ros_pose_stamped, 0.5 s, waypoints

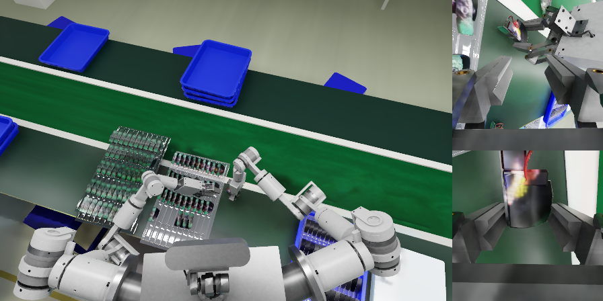R 407 -107 43, 1 0 -100, 84 -55 1, 46. L 375 6 162, 3 -73 -68, 2 -68 73, 38. Camera -84 -30 1399, 49 -2 -87, -5 -100 0
right_pose: {position: {x: 0.4071, y: -0.1066, z: 0.0427}, orientation: {x: 0.880, y: 0.474, z: 0.002, w: 0.002}}
right_gripper: {position: 0.0462}
left_pose: {position: {x: 0.3749, y: 0.0064, z: 0.1621}, orientation: {x: 0.916, y: 0.014, z: 0.010, w: 0.400}}
left_gripper: {position: 0.0380}

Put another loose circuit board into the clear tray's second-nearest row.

right_pose: {position: {x: 0.4041, y: -0.1043, z: 0.0476}, orientation: {x: 0.891, y: 0.454, z: 0.003, w: -0.020}}
right_gripper: {position: 0.0401}
left_pose: {position: {x: 0.3846, y: 0.0041, z: 0.1679}, orientation: {x: 0.907, y: 0.032, z: 0.014, w: 0.420}}
left_gripper: {position: 0.0393}
